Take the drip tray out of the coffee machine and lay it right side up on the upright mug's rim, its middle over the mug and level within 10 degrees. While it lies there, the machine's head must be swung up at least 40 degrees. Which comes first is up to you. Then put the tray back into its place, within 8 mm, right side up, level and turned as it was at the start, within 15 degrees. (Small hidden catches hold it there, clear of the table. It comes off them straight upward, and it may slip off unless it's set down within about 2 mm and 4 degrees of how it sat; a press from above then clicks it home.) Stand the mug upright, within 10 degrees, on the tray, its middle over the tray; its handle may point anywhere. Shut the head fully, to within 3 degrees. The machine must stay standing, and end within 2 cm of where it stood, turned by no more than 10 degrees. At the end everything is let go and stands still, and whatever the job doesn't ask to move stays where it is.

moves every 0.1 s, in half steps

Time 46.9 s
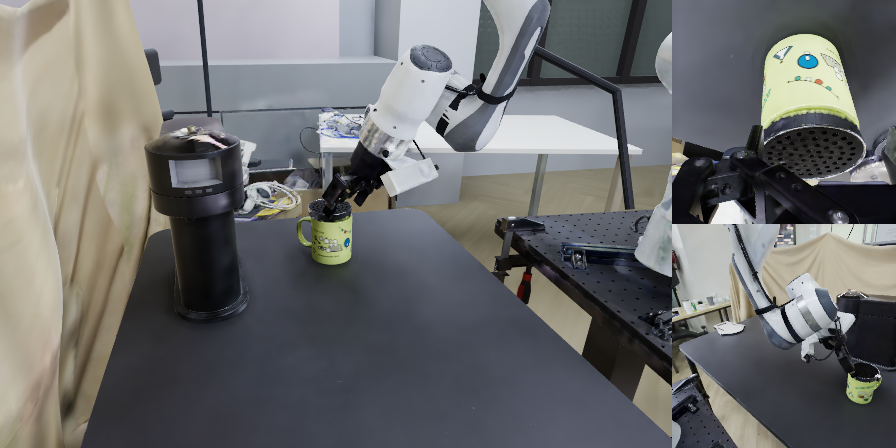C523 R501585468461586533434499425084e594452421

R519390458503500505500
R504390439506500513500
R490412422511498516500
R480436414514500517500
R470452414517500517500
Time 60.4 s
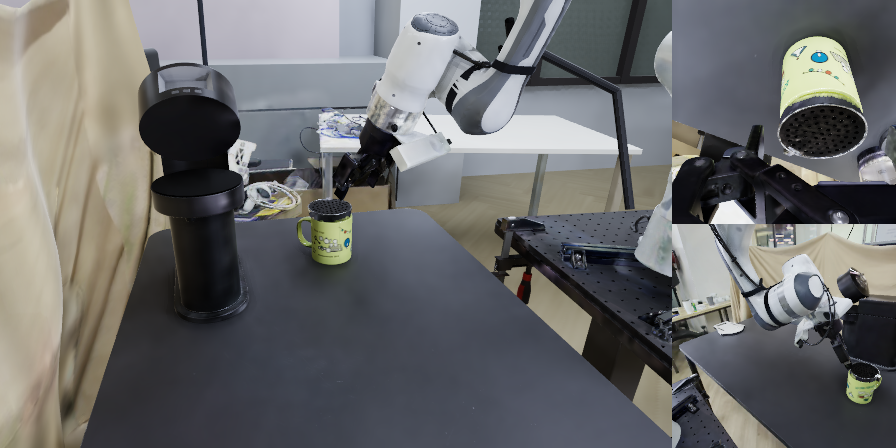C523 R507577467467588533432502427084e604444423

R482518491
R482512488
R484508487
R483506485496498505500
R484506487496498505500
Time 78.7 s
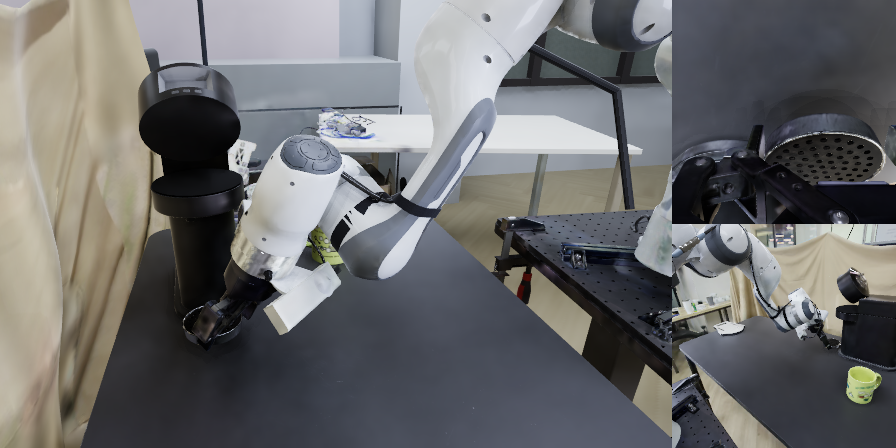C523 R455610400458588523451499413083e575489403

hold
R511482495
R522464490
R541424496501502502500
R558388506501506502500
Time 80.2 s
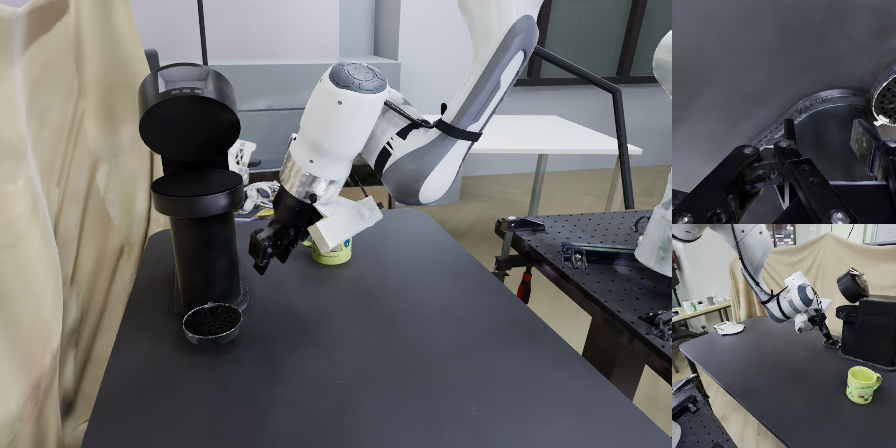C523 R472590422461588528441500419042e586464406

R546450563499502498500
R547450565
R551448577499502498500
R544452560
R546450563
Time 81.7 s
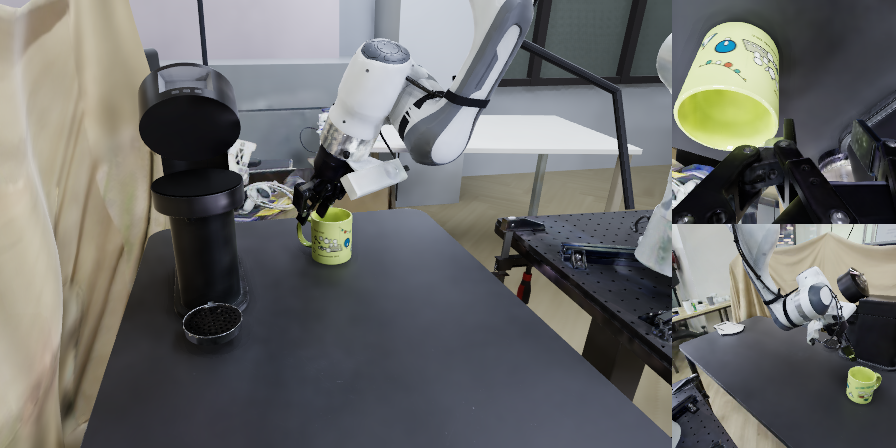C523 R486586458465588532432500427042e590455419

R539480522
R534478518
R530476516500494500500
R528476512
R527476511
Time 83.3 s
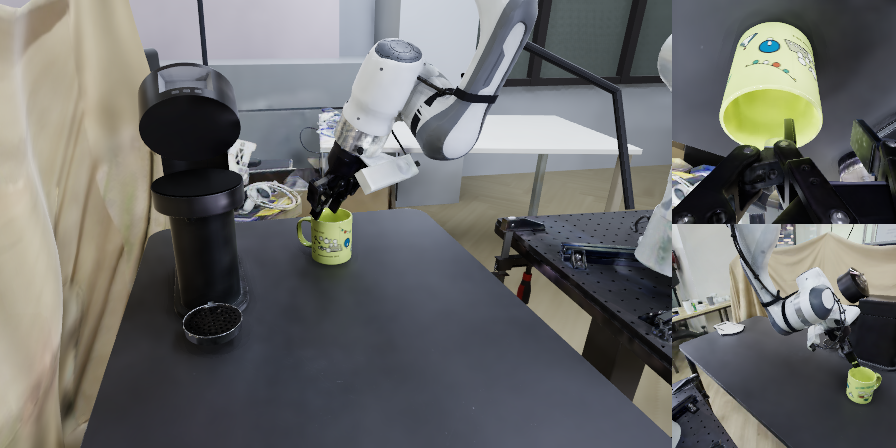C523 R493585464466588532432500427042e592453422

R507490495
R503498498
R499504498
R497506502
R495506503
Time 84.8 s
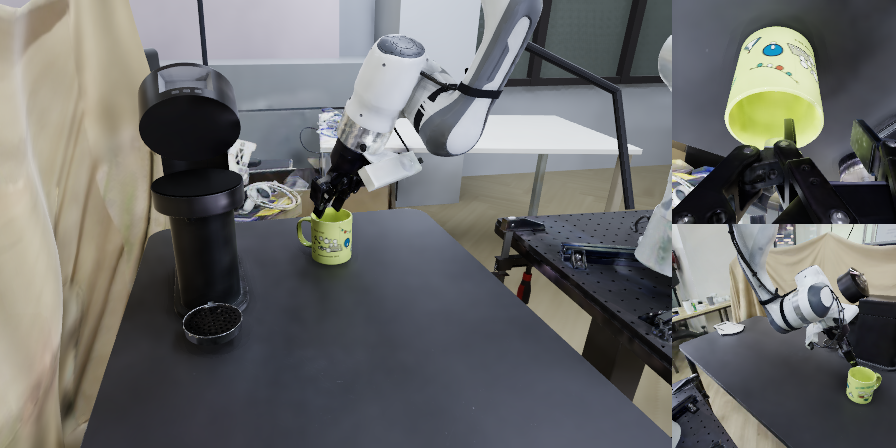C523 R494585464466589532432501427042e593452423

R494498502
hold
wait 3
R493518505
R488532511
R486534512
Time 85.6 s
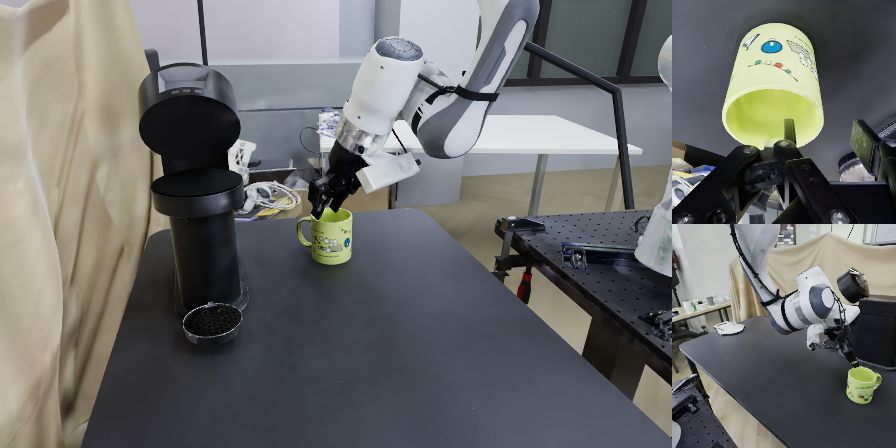C523 R493586465466588532432501426042e592453422

R483538514
R482536512
R482532510
R485528506
R486524505
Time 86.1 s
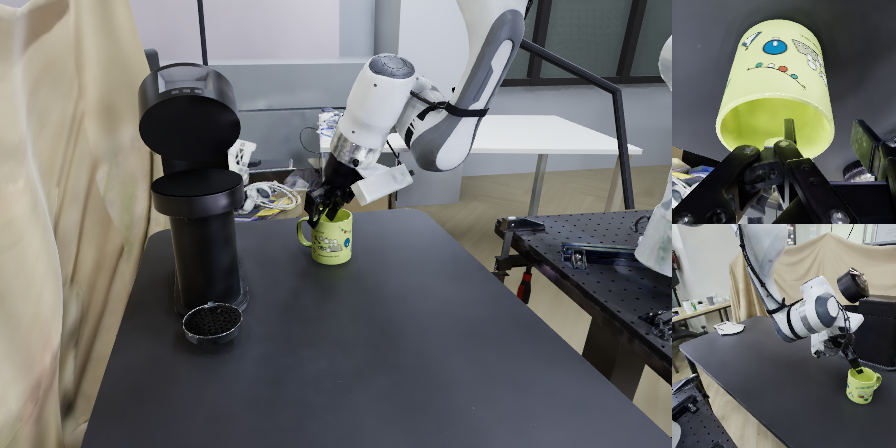C523 R491592467466588533433502426042e587458423

R488520504
R488520501
R488520501
R490518500495502503500
R493514497495502503500
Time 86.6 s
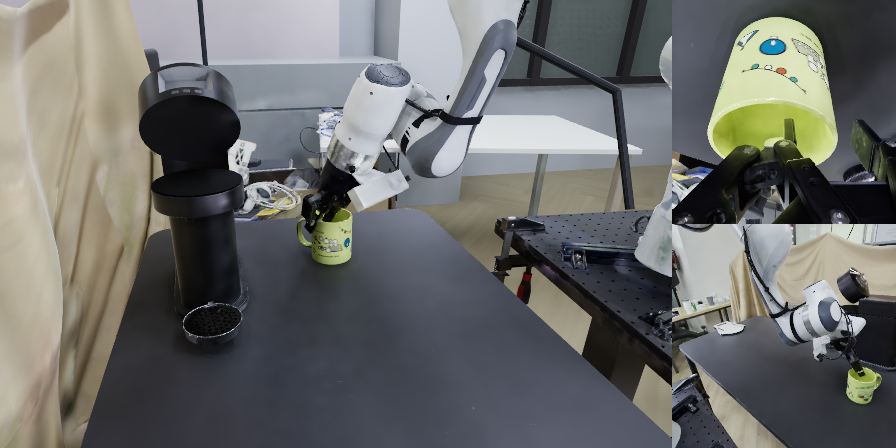C523 R489595468466588533433502425042e585461423

R496510498495504503500
R497506499496504501500
R497502499496504501500
R497500499496504501500
hold
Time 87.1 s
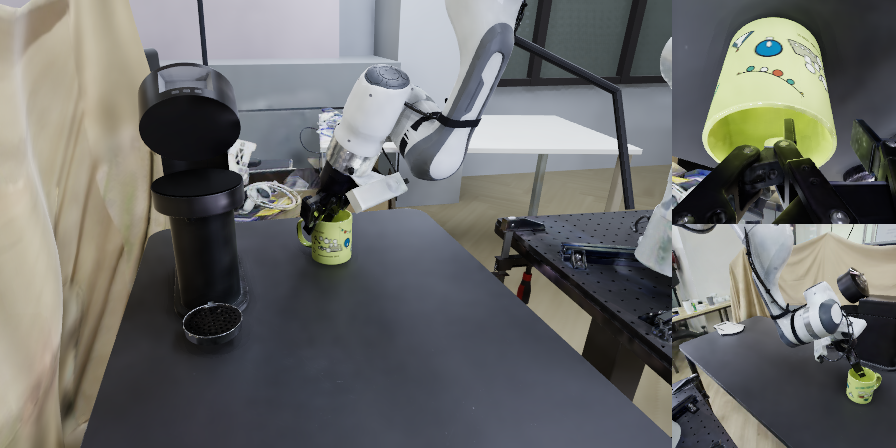C523 R488596468465588532433500426042e585461424

hold
hold
hold
hold
hold
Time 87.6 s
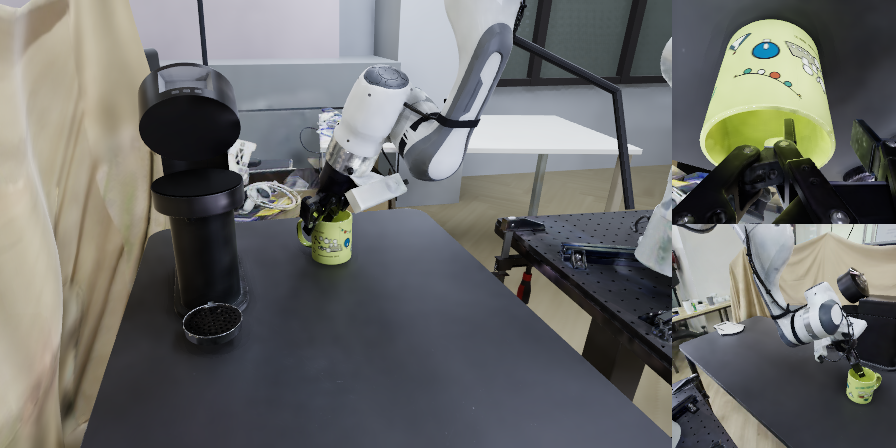C523 R488596468465588532432500426042e584461424

hold
R503498501500502500460
R502498499500502500460
R502498499500500500460
R502498499500500500476
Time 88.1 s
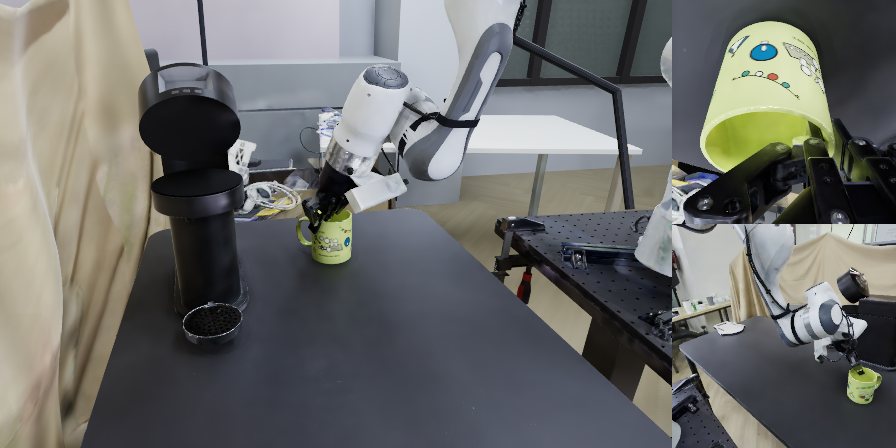C523 R488596468466588532432500426009e585461424

R502498499500500500491
R502498499500500500491
R502498499500500500491
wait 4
R502472496
R501448494
R497434468500498500491
R492426442500496500491
R495434433500494500491
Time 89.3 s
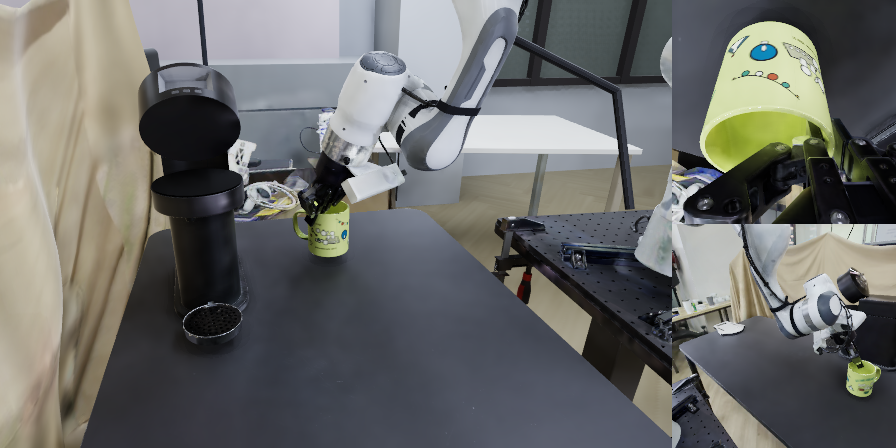C523 R486589464465588532432500426010e588458423

R498448419500492500491
R498458416500492500491
R497464412500494500491
R498472433
R494476431498498501491
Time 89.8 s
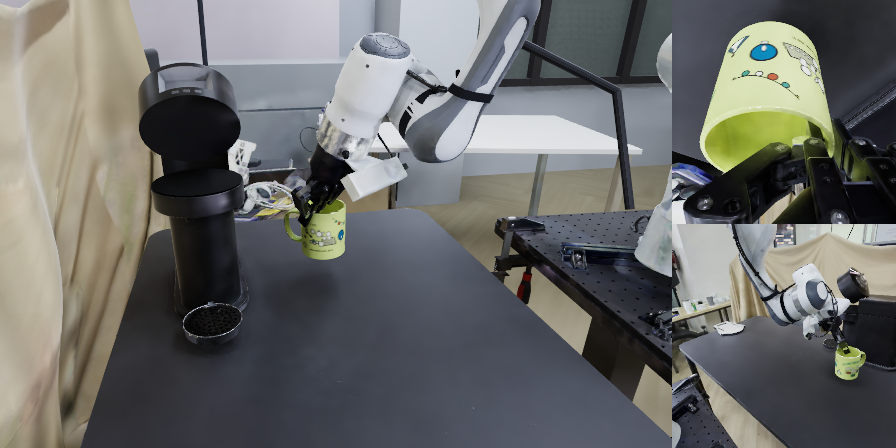C523 R485584448464588530437501423010e592454418

R492478428499496503491
R488478419
R488480433499498503491
R483480429501498502491
R479478427501496502491
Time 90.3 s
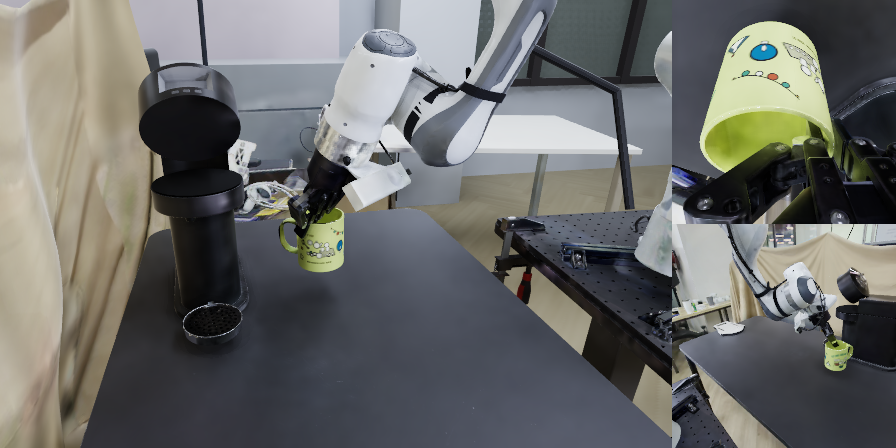C523 R484583435464589528439501421010e594453414

R473478419
R476480434499498503491
R476480429499498503491
R476482427499498503491
R472482417501496504491
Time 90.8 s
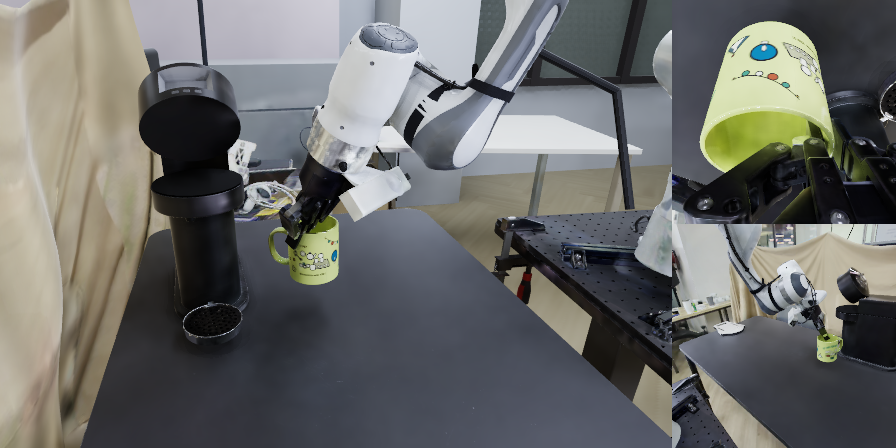C523 R482581420463589527443501418010e595453410

R475484432
R472486427
R468490425499498503491
R464490416499498503491
R465494435
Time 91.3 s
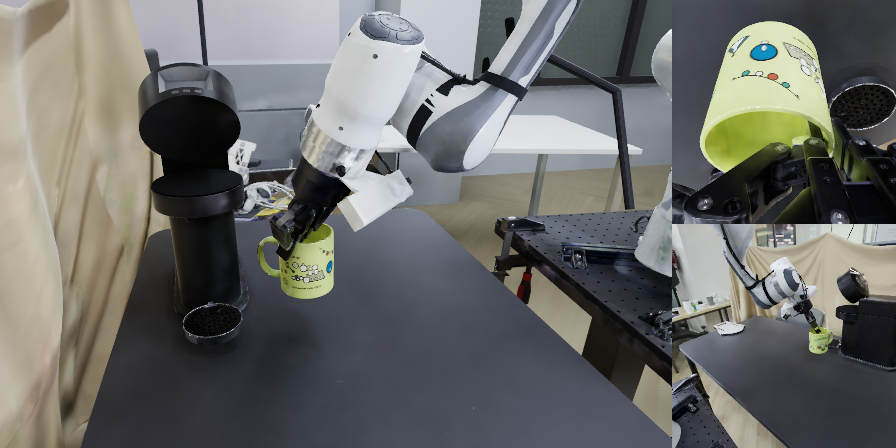C523 R480578405462589525446500416010e596454406

R446500440502498503491
R428504445502496503491
R411508442502496503491
R397510442502494503491
R388514446502492503491
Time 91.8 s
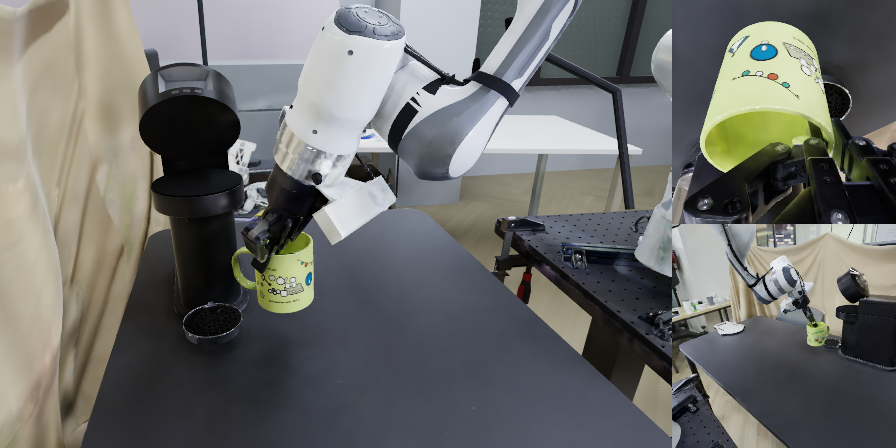C523 R473577394461589525447500415010e593458403

R382514453502492503491
R405514471499494503491
R408518490
R414520506
R417518514
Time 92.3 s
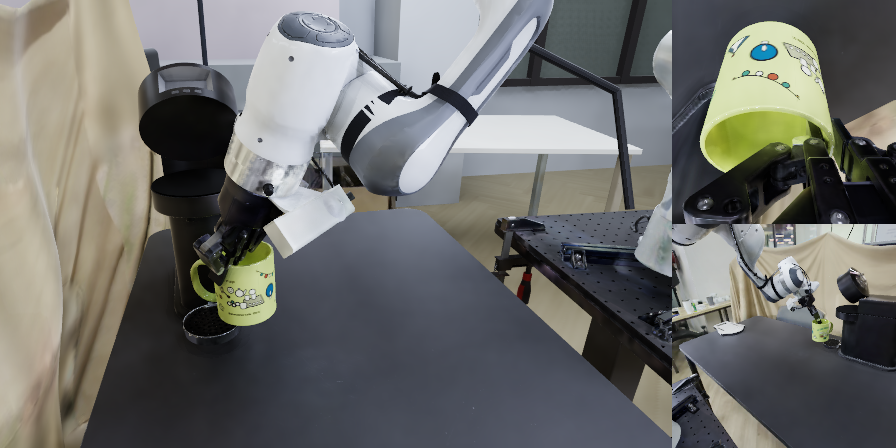C523 R458579389460589523450500413010e585469402

R432514511
R439514510
R448514509
R451514510
R454512510
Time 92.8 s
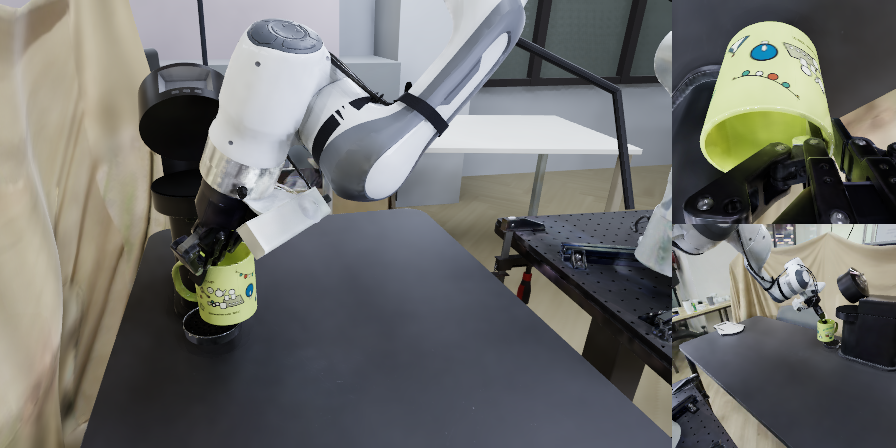C523 R452580391460589523450500413010e581474403

R456512511
R459512511
R461512510
R461512510
R467512508
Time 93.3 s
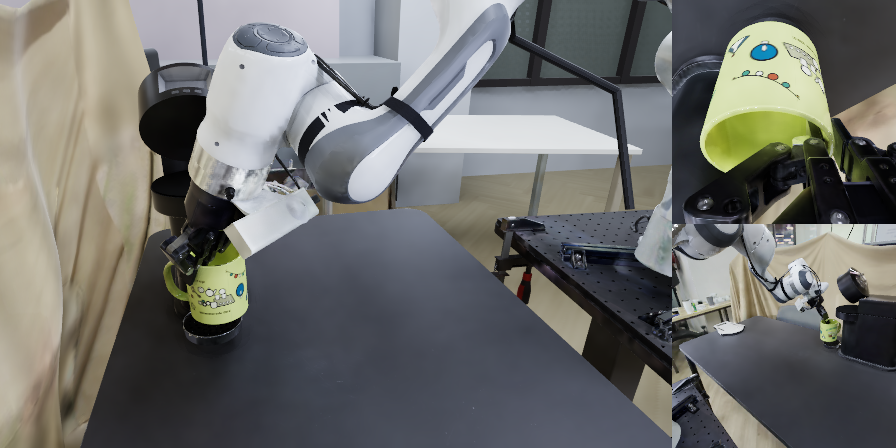C523 R448581392460589523450500413010e579478404

R472510505
R476510504
R480508502
R480506502
R481506504
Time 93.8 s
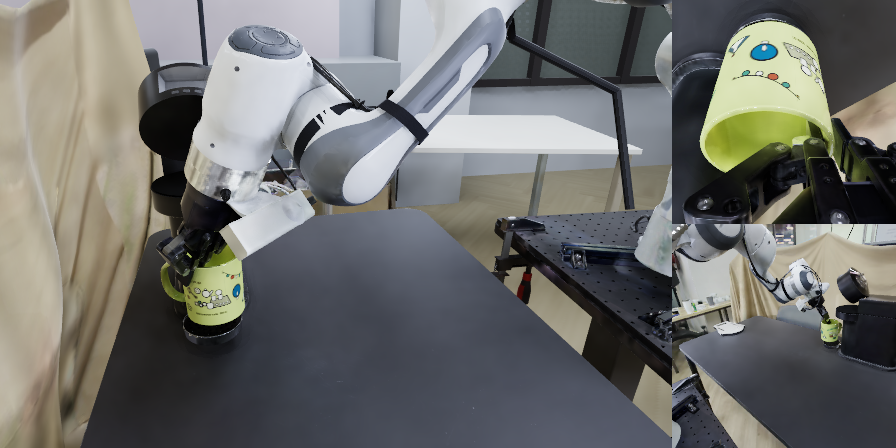C523 R447581393460589523450500413010e578479404

R482506503
R487506502
R491504501
hold
hold
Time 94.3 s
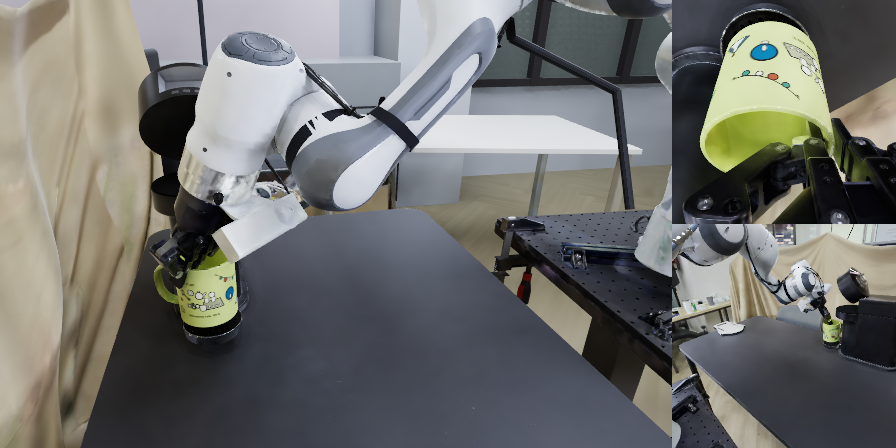C523 R444582393459588523450500413010e577482405

R504496499
R504496499
R506498501
R506498501
R506498501
R506498501
R506498501
R506498501
R506506505
R506512508
R507514510
R504516509
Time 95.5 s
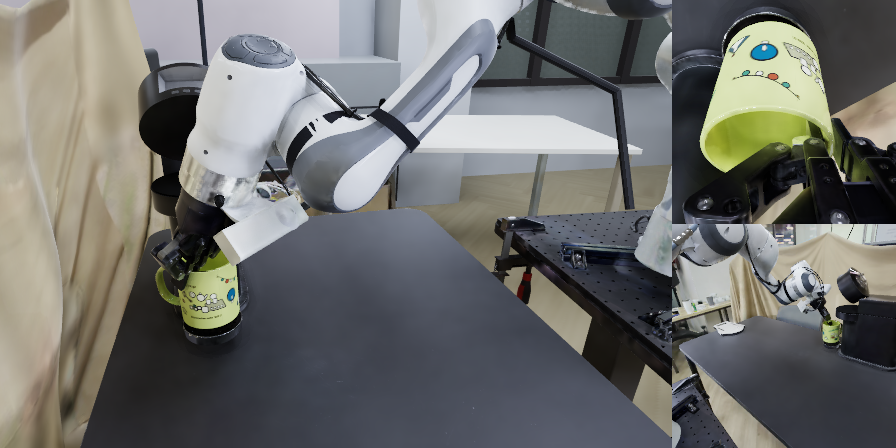C523 R445583393460589523450500413010e577482405

R500518507
R499516506
R497516502
R494518502
R494518502
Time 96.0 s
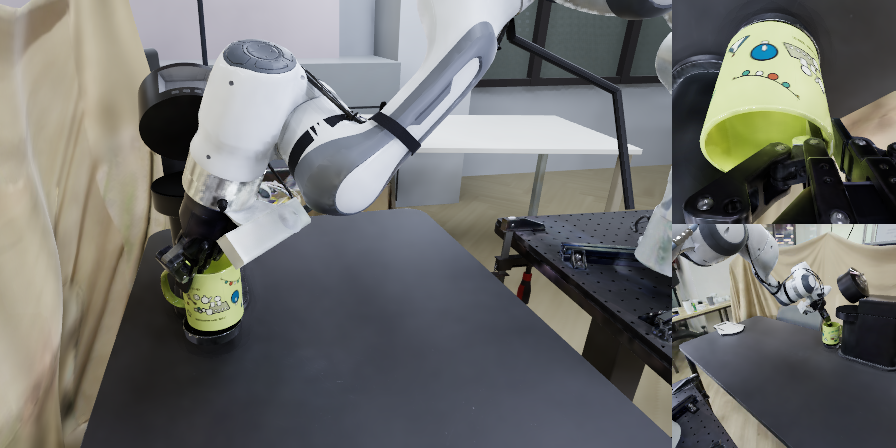C523 R446585394461589524450501413010e577482405

R493518500
R491516501
R490514500
R490510500
R490510500
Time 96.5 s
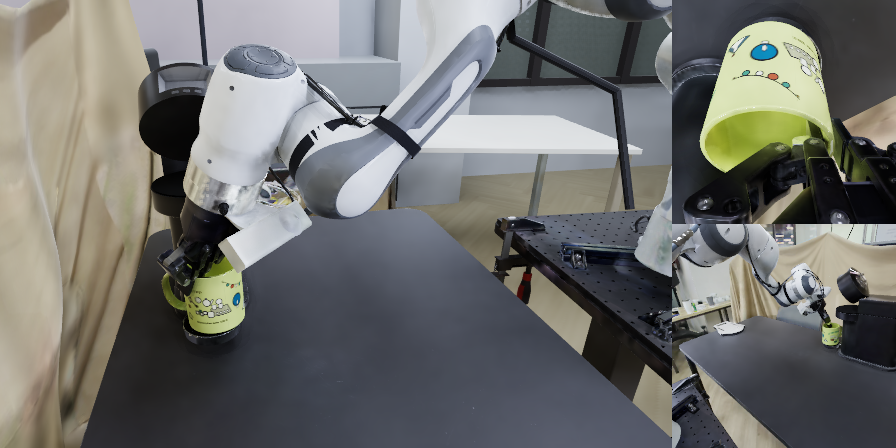C523 R446586394461589524450501413010e577483405

R490508500
R490508500
R491508501
R492506503
R495504503
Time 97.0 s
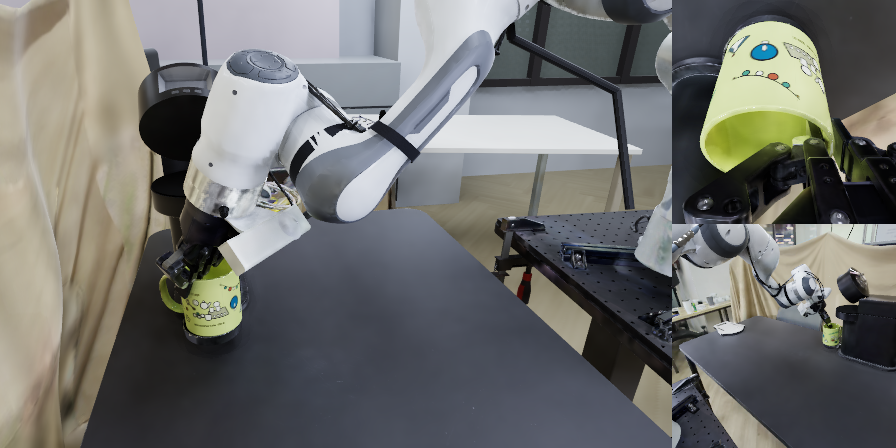C523 R445587394460589523451500413010e576483405

R497502502
hold
hold
hold
R499502498503500501520
R499502498503498501520
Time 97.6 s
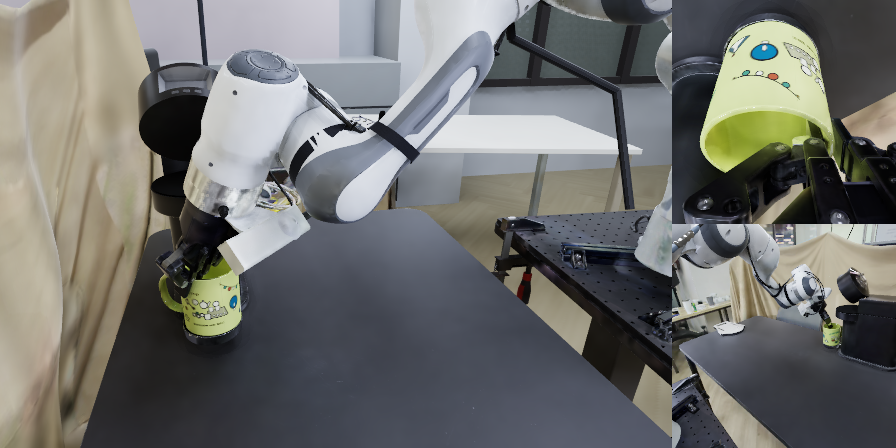C523 R445587394459588523450500413015e576483405

R499502498503498501520
R499502498503498501509
hold
hold
hold
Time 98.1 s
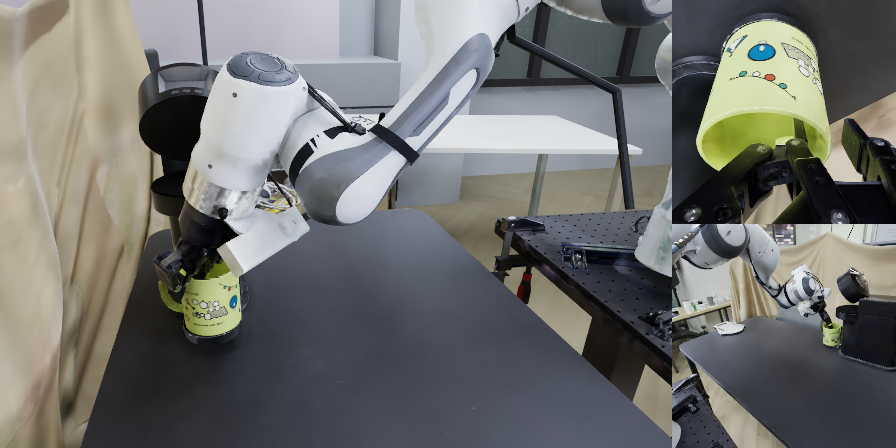C523 R445587394459588523451500413029e576484404

hold
hold
hold
hold
R513476494
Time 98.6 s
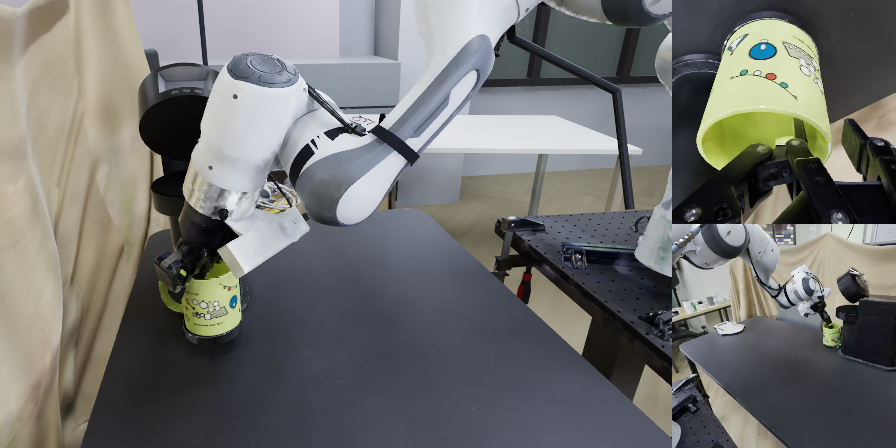C523 R445587394459588524451501413029e577483404

R524452489
R533422484501502502500
R544396487501504502500
R555370496505508507500
R562354506508510509500
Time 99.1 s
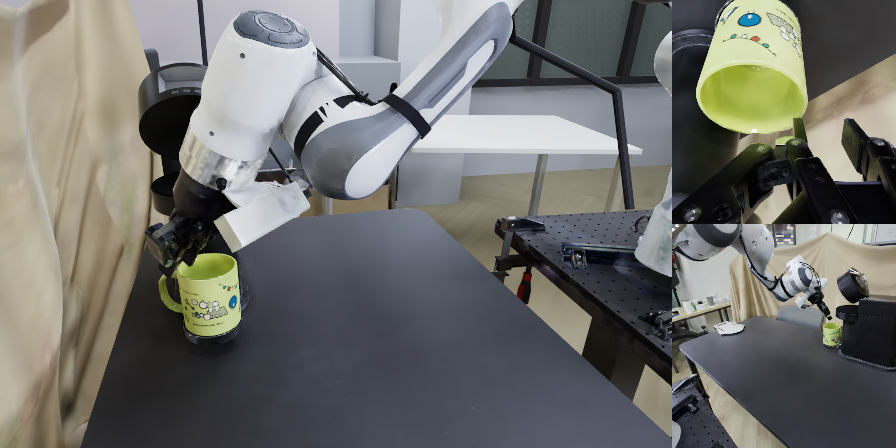C523 R444576391454586524452499413029e579478403

R567346512511512509500
R569348516511514509500
R562350520510514510471
R554356526511512512471
R543360534511512512472
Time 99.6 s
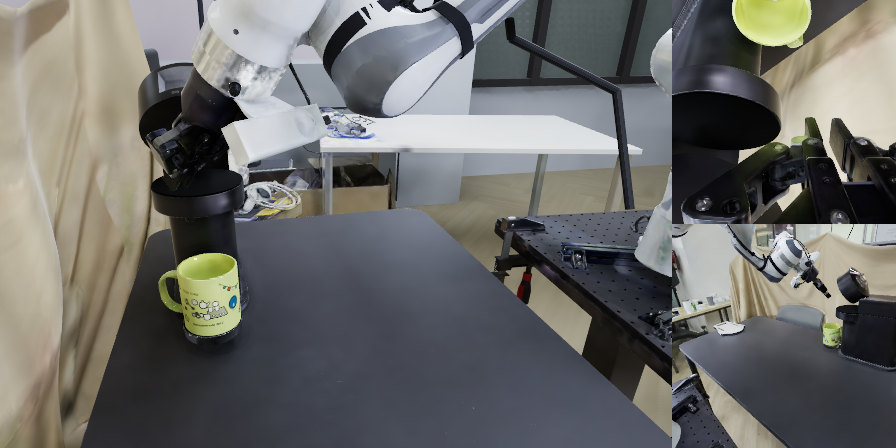C523 R448546392447577534446500416011e591462400

R534362539511512512489
R530364540511512512500
R526364541511512512500
R522370543511512512500
R519374545510510510500
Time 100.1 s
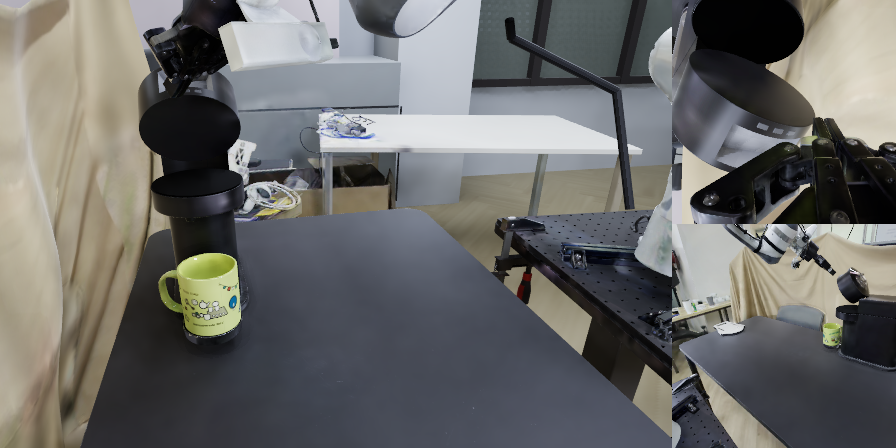C523 R448516399440566545440500420000e599453401

R509408562506508508500
R502442577502504503500
R500472573
R496494578
R491502582501498494500
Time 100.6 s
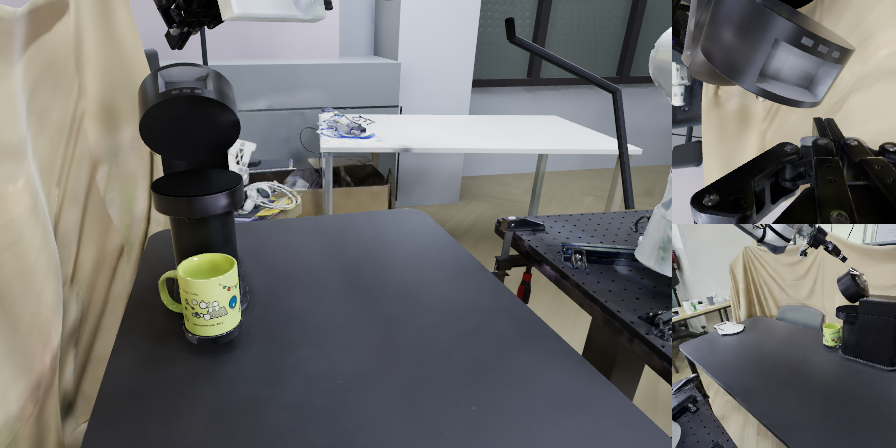C523 R446505413439562549436499423000e600450404

R496504561498496494500
R498524550498496494500
R499542537498496494500
R505568511498494494500
R509586492498494494500
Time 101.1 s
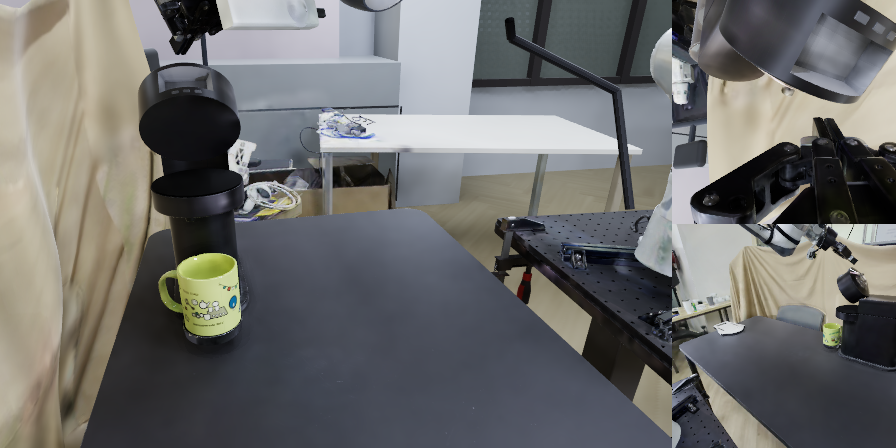C523 R444509421439563549437500422000e599451407

R516594470498496494500
R522594458
R526596453
R526596457
R523584470
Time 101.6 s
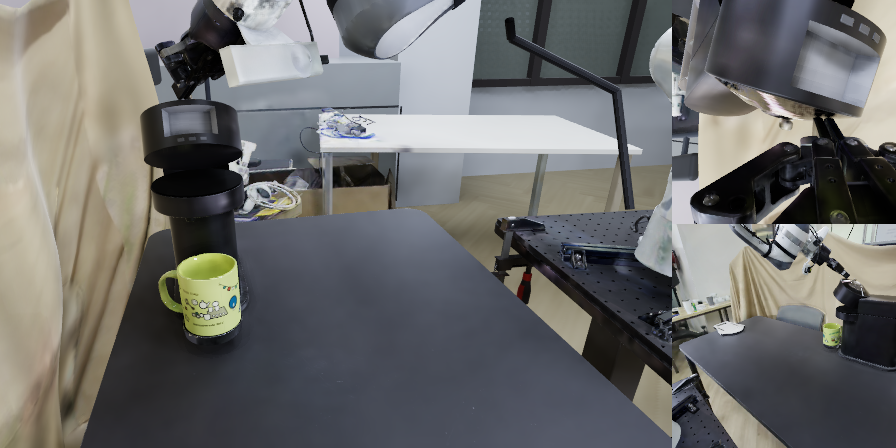C523 R445521415439563549438500422000e597454403

R520572484
R517562493
R516550499
R516546501
R517544503
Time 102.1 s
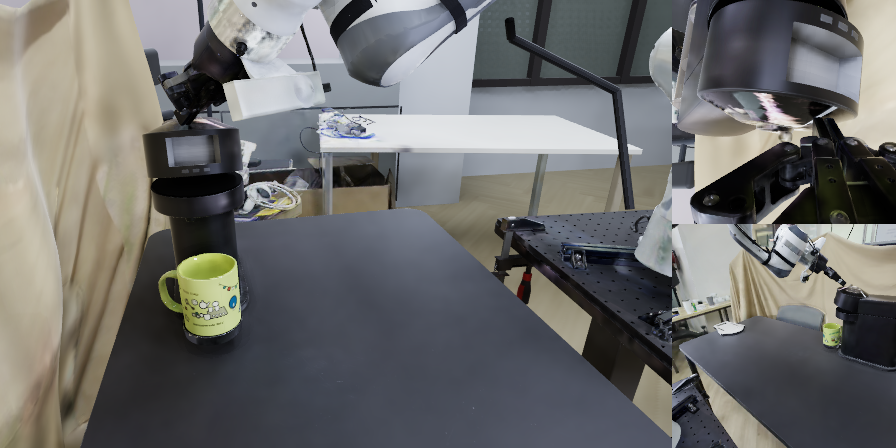C523 R446529412439563548438500421000e596456401

R515542504
R515542504
R516542506
R515536507
R515536507
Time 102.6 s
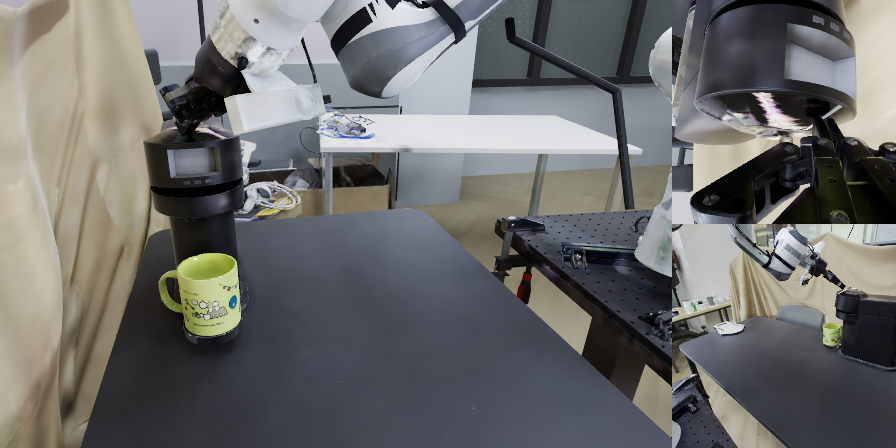C523 R446533411439563548438500421000e595457400

R516534509
R516530509
R516528509
R516524509
R516524509
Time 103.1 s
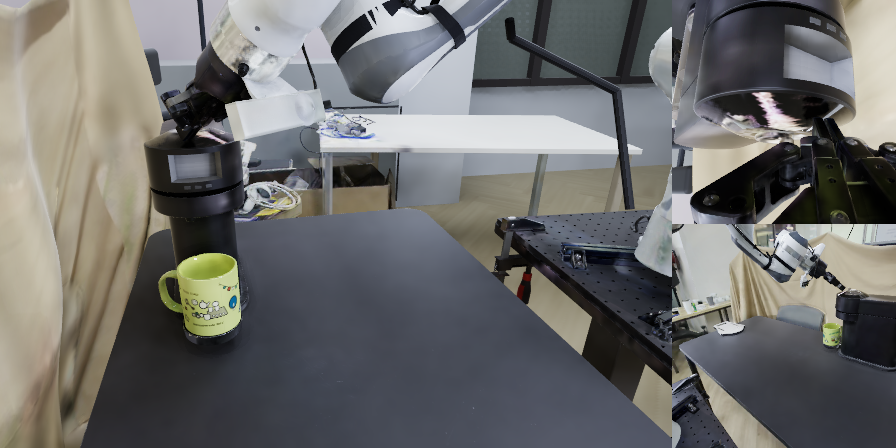C523 R446535411439563548438500421000e595458400

R516520509
R512514506
R509508506
R508508504
R508508504
R508508504
R508508504
R508508504
R508508504
R508508504
R508508504
R508508504
R518488497
R526470489
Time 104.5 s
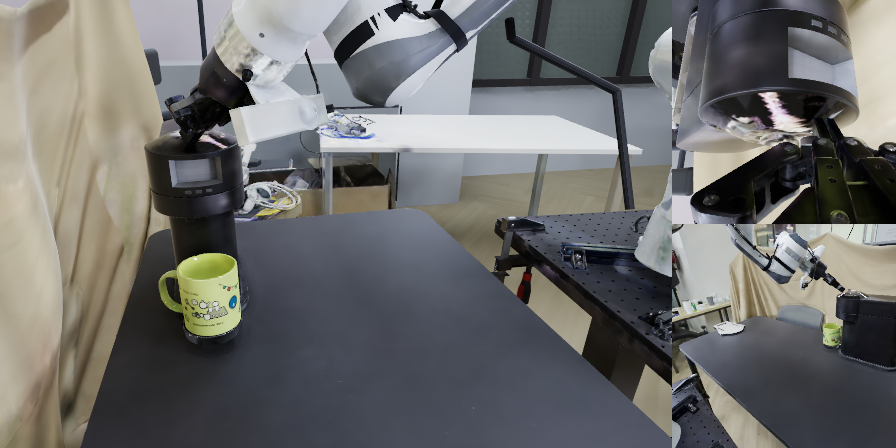C523 R447536412439564548438501421000e595457400

R543454478499502498540
R557438463499502498540
R556432459498500501540
R550434460498500501540
R542444469497500499540
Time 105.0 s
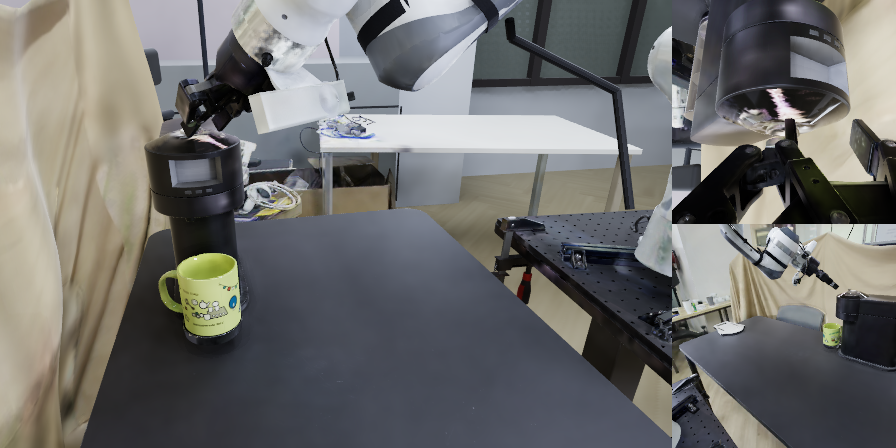C523 R453532407440564549438501422041e600453399

R531454478497500499540
R525460483498498501530
R520462484498498501517
R519460482498498501505
R518458480
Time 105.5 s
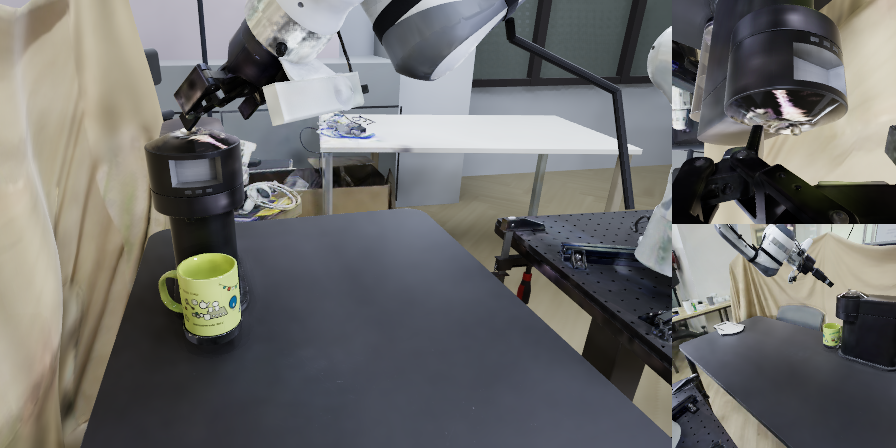C523 R457530405441565548438501422084e604450400

R515458483
R513460486
R509464489
R508466490
R506466491
